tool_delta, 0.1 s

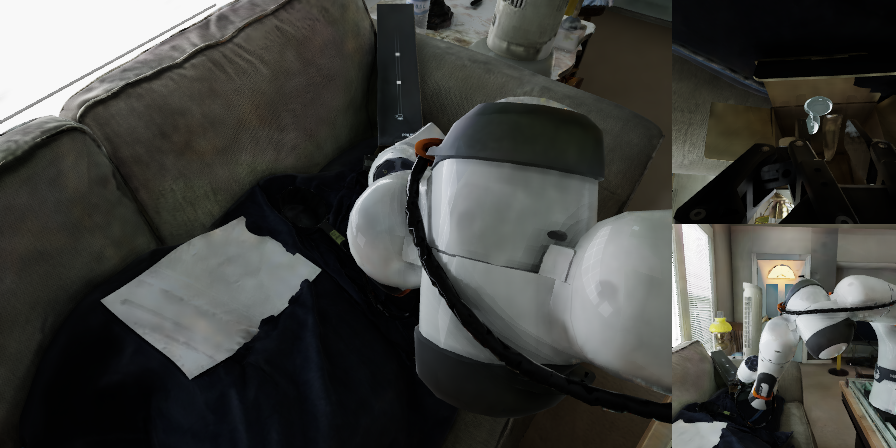R 128 684 774, 14 60 79, -99 1 17, 33. Camera 818, 0 74 67, 100 0 0

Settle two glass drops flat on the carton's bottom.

R505496488500502500501
